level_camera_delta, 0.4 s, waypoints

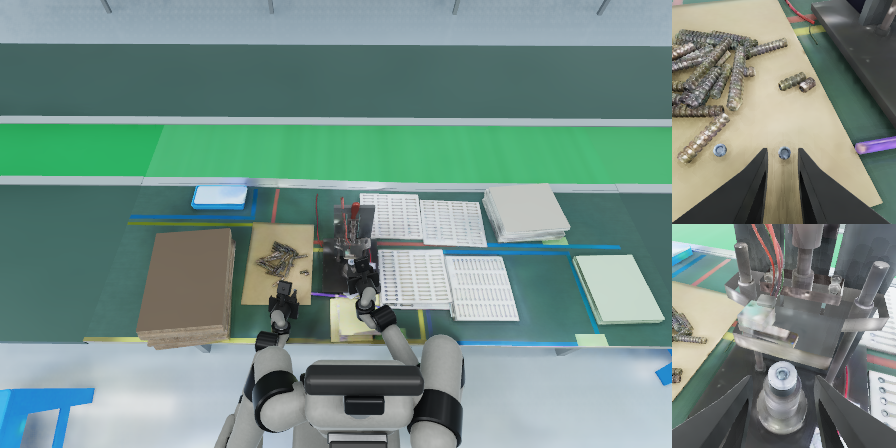R 64 1109 534, -27 35 90, 96 -1 30, 42. L -155 1206 477, 23 50 83, 97 -1 -26, 20. Camera 1238, 0 85 53, 100 0 0

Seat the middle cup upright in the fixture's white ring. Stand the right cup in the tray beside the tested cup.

R499500500499500501499 L500500500500500500502
